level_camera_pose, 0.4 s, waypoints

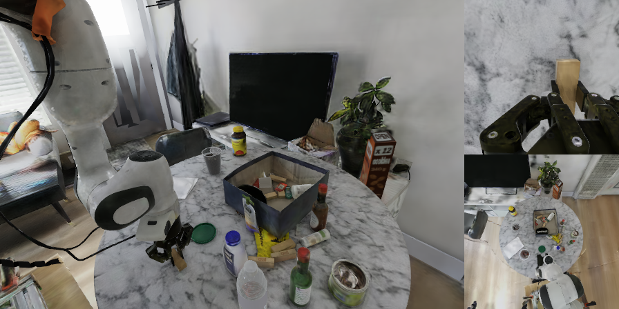R -210 551 413, -2 100 -1, 74 2 67, 25. Camera 587, -4 47 88, 100 8 0
R447638353498600499574502567025

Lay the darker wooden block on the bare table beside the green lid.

R450643354500600500576500565000
